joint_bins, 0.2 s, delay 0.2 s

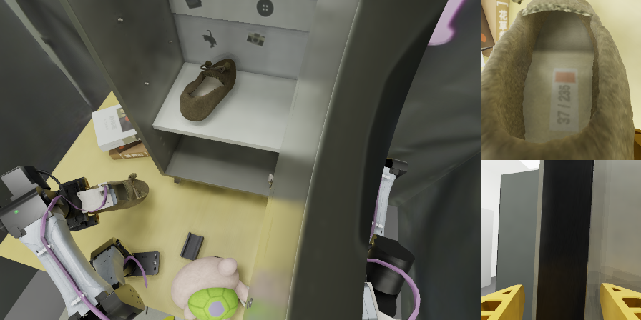R joints 157 54 46 55 55 -46, -158 -93 484, -3 91 42, 100 0 8, 49. L joints 37 43 59 -83 16 110, 138 355 215, 47 0 -88, -86 -24 -45, 73. Camera -153 -39 889, 50 -3 -86, -7 -100 0

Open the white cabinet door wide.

128 128 128 127 128 128 136 128 128 128 128 128 128 87
